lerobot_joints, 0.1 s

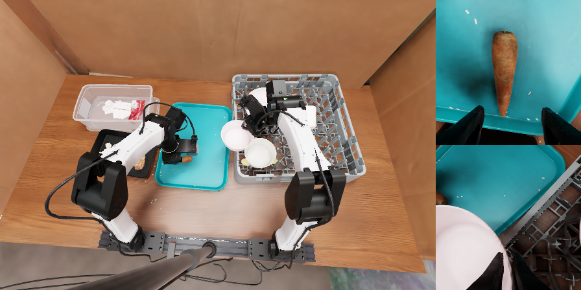R joints 7 110 96 -61 -27 -33, 418 -120 181, 20 47 -86, 72 -67 -20, 7. L joints -18 107 76 -60 1 60, 315 146 81, -4 -2 -100, -98 -20 5, 51. Camera 35 -36 872, 40 2 -92, 6 -100 1
{"right_j1.pos": 6.9, "right_j2.pos": 109.8, "right_j3.pos": 96.3, "right_j4.pos": -60.8, "right_j5.pos": -27.0, "right_j6.pos": -32.6, "right_grip.pos": 7, "left_j1.pos": -17.8, "left_j2.pos": 107.0, "left_j3.pos": 75.7, "left_j4.pos": -60.4, "left_j5.pos": 1.2, "left_j6.pos": 59.8, "left_grip.pos": 55}

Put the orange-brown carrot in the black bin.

{"right_j1.pos": 4.8, "right_j2.pos": 106.7, "right_j3.pos": 97.6, "right_j4.pos": -61.9, "right_j5.pos": -30.5, "right_j6.pos": -35.1, "right_grip.pos": 0, "left_j1.pos": -18.7, "left_j2.pos": 107.5, "left_j3.pos": 75.9, "left_j4.pos": -58.3, "left_j5.pos": 1.1, "left_j6.pos": 60.6, "left_grip.pos": 55}
